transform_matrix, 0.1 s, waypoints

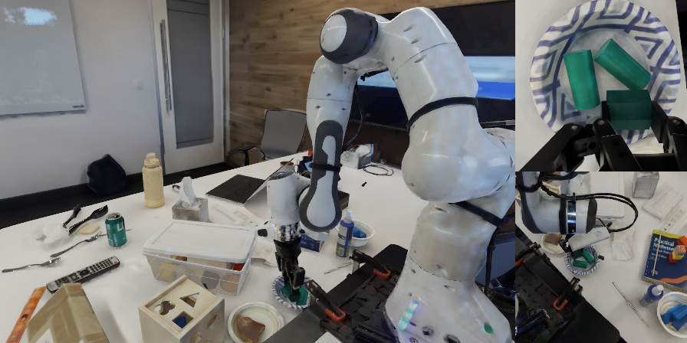R 324 22 59, -20 -1 -98, -92 34 18, 40. Camera -93 563 667, 69 -64 -35, -67 -74 4
matrix: -0.328 -0.924 -0.196 0.324 -0.941 0.337 -0.015 0.022 0.080 0.180 -0.980 0.059; gripper: 0.040

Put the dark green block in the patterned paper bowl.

matrix: -0.334 -0.923 -0.192 0.322 -0.939 0.344 -0.020 0.022 0.085 0.174 -0.981 0.055; gripper: 0.000
